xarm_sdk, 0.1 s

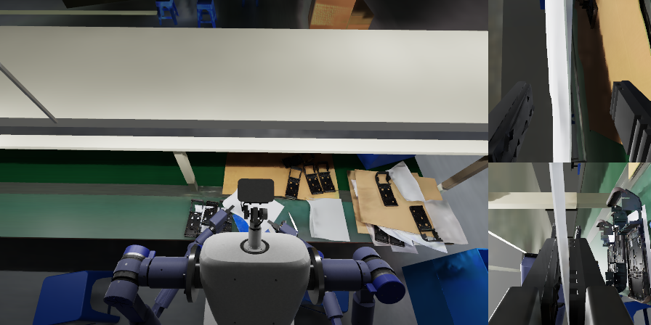R 292 -102 159, 58 81 -2, -1 -2 -100, 4. L 364 102 160, 76 -63 -14, -11 9 -99, 35. Camera -94 32 1398, 52 0 -85, 1 -100 0
right.set_servo_cartesian([291.9, -102.3, 159.2, -91.2, -0.2, -35.8])
right.set_gripper_position(40)
left.set_servo_cartesian([364.3, 102.1, 159.5, -97.9, 0.0, -129.5])
left.set_gripper_position(366)

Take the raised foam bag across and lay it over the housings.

right.set_gripper_position(0)
left.set_servo_cartesian([366.8, 100.2, 158.5, -97.9, 0.0, -129.4])
left.set_gripper_position(356)
